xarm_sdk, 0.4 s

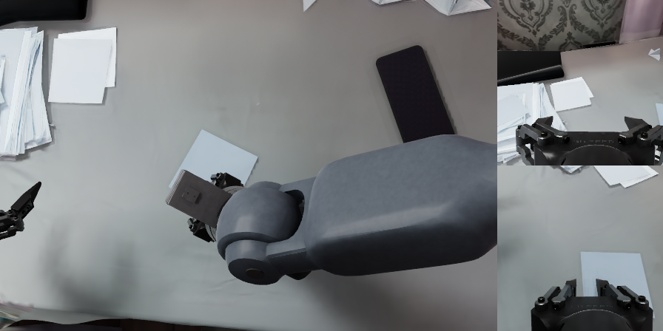R 296 98 17, 23 52 -82, 91 -41 0, 29. L 307 336 144, 79 -20 -58, -26 -96 -3, 103. Camera 172 -190 852, 20 25 -95, 7 -97 -24
right.set_servo_cartesian([295.7, 98.4, 17.5, -179.9, -34.8, 65.5])
right.set_gripper_position(236)
left.set_servo_cartesian([306.8, 336.5, 144.2, -177.2, -54.4, -17.6])
left.set_gripper_position(850)

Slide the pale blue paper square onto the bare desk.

right.set_servo_cartesian([295.3, 98.7, 7.3, -179.6, -34.9, 65.9])
right.set_gripper_position(228)
